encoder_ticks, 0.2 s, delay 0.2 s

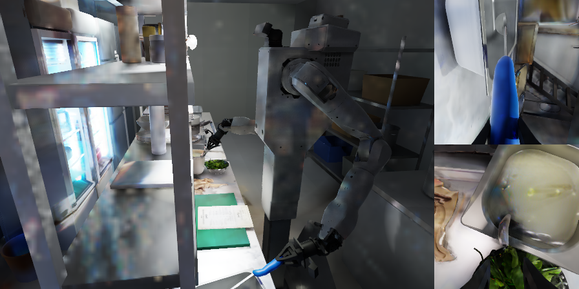R joints 29 -12 -31 110 8 -44 42, 364 -492 198, 61 5 -79, 9 -100 1, 28. L joints -50 5 27 -91 103 22 30, 168 496 111, 96 15 -23, 22 6 97, 20. Camera 472 1241 856, -9 -94 -34, -100 10 0
2373,1913,1690,3301,2143,1550,2520,28,1484,2104,2355,1014,3224,2300,2395,20

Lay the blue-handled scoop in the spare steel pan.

2328,1912,1725,3227,2152,1583,2496,28,1501,2087,2370,1015,3215,2317,2368,56
